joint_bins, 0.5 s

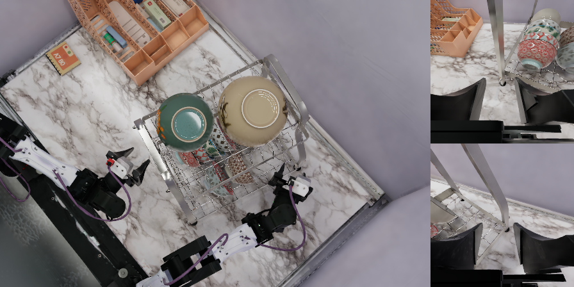R joints -14 123 77 37 -39 -4, 583 -335 142, 90 42 -14, 42 -91 -4, 60. L joints -73 104 60 -4 -82 -47, 266 4 147, 97 20 -11, 20 -98 -2, 59. Camera 222 -401 1592, 16 19 -97, 75 -66 0

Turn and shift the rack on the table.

128 135 136 128 128 128 178 128 128 128 128 127 128 178
